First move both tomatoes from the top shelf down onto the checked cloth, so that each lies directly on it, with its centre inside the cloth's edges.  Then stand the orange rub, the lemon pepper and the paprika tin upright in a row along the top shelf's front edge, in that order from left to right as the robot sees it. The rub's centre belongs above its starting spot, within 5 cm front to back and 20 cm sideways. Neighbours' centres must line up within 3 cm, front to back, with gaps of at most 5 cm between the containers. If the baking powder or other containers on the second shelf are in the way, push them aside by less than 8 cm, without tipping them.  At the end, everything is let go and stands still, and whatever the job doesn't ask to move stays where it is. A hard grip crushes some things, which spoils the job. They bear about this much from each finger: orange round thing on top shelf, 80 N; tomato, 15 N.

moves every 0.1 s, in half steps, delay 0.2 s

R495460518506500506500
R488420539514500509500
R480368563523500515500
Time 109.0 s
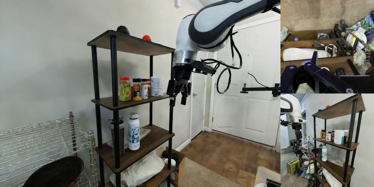C509 R543537365489599497425490435088e644458293

R479332581529500519500
R479312589531500521500
R481308589531500521500
R483310589531498519500
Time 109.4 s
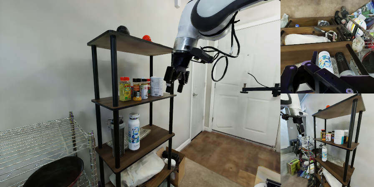C509 R539520373481598507425490435088e645458292

R482314591529498517500
R480316593529498517500
R476316595529498515500
R470318603531498515500
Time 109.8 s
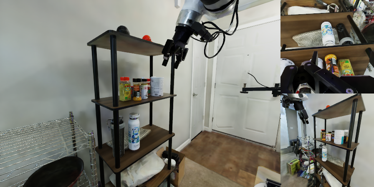C509 R537492385469592524425492434088e644458291

R464320607531498517500
R461324618533498519500
R457328624533498519500
R455338634535498519500
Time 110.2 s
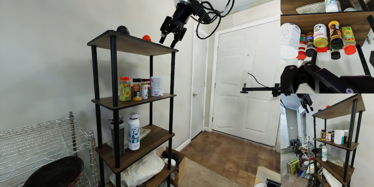C509 R534465397460583537426494433088e641456295

R452346642537500521500
R453372634535500519500
R457396622531500515500
R469432585520498507500
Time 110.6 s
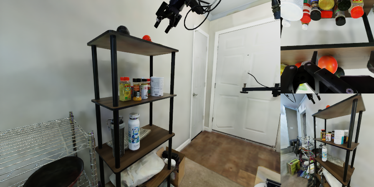C509 R529442414450570551426496433088e634454303

R480456553512498504500
R489472530508498500500
R495478518506498500500
R497482514506498498500
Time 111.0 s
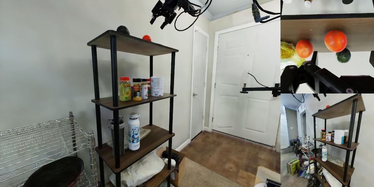C509 R524434424447563557426498433088e629453310

R497484514
R499488514
R498494512
R500498508
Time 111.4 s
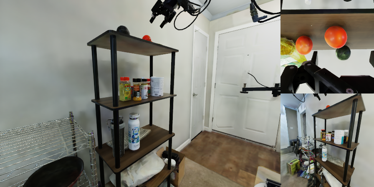C509 R524432425446562557427499432088e628453311

hold
hold
hold
R502502496
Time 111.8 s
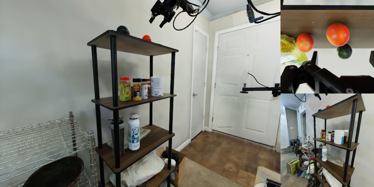C509 R524432427447561558427500432088e627453312

R502502496
R502502496
R502502496
R502502496
R502502496
R502502496
R502502496
R502502496
R502502496
R502502496
R502502496
R502502496
R483530519500500500492
R462558540500500500492
R442582560500500502495
R425594579
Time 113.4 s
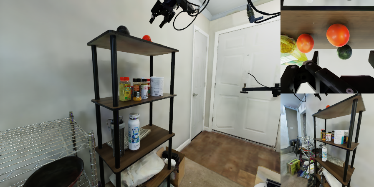C509 R524433427447562558427500432082e627453312

R423586579
R427574573
R448542550
R465516529504500504500
